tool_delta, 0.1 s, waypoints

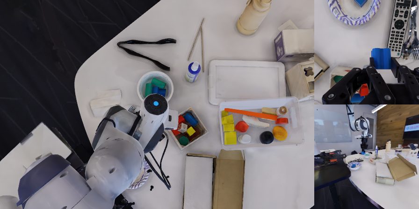R -32 1278 143, -9 99 -12, -65 4 76, 35. Camera 1428, 0 98 19, 100 0 0

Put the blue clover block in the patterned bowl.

R585442516479520555465
